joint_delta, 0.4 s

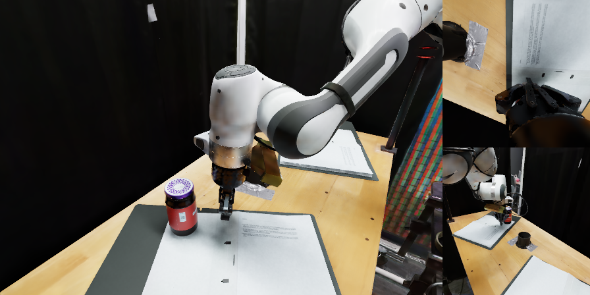R joints -6 55 43 -91 -47 130 18, 616 336 48, 6 3 -100, -57 82 -1, 0. Camera 358 661 474, 55 -67 -50, -77 -63 -1

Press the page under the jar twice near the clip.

R499515488481492528518499
